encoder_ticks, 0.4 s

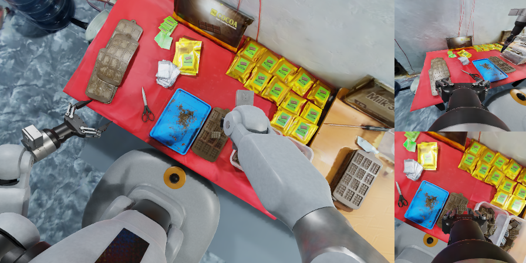R joints 55 79 -120 96 157 -32 20, 484 -85 94, 10 4 -99, 43 -90 1, 36. L joints 115 -80 -74 -136 -14 34 46, 296 330 122, 78 -22 -59, -27 -96 0, 102. Camera 355 -19 895, 6 3 -100, 50 -87 0
2673,2944,686,3138,3831,1686,2275,36,3357,1139,1205,505,1894,2435,2567,102

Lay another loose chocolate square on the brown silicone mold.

2572,2938,748,3098,3809,1701,2338,24,3357,1139,1205,505,1894,2435,2567,102
